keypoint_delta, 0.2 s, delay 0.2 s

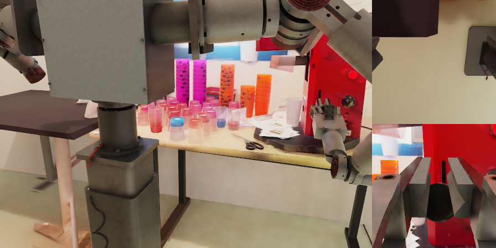R 472 233 967, 27 -25 93, 96 0 -28, 15. L -503 272 1239, -2 100 -3, 94 1 -34, 82. Camera 456, 0 30 95, 100 1 0

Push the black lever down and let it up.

R501478503504500499495500502 L500500500
